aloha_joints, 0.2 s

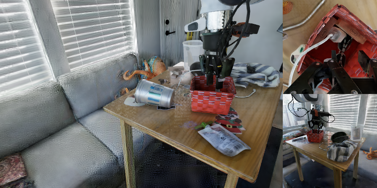R joints 3 -15 7 -135 7 113 -61, 414 98 84, -15 5 -99, -92 37 15, 44. Camera 143 596 346, 71 -52 -48, -62 -78 -7
[0.059, -0.256, 0.125, -2.361, 0.125, 1.980, -1.057, 0.50]

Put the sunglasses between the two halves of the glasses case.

[0.065, -0.245, 0.108, -2.379, 0.177, 2.000, -1.123, 0.50]
